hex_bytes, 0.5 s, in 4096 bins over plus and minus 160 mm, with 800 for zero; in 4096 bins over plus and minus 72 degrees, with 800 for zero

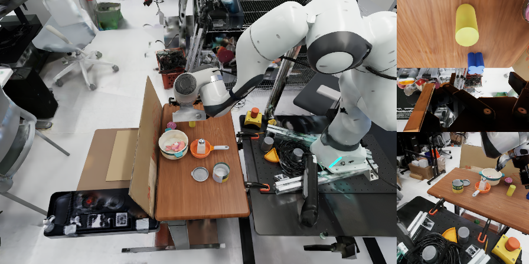R -61 742 767, -6 82 58, -99 0 -10, 88. Camera 824, 0 78 63, 100 0 0

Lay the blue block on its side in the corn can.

8727EEAA6800800800000
